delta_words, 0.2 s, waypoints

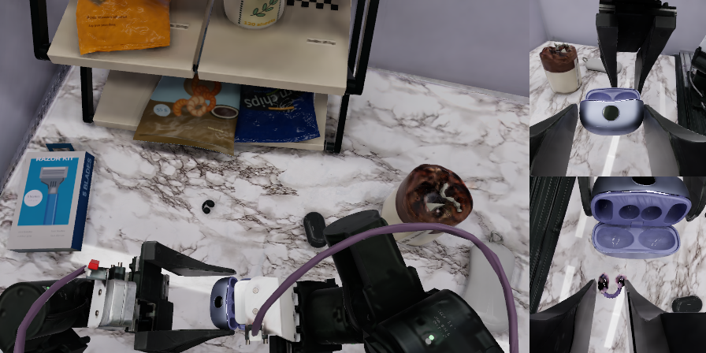R 22 583 48, -73 68 1, -4 -6 100, 28. L -50 545 64, 98 -17 1, 1 -1 -100, 63. Camera 777, 0 92 39, 100 0 0

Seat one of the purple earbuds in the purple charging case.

R left 5 up 70 near 17 cw 3 tipright 5 close 6 L right 8 down 3 near 16 cw 3 close 41
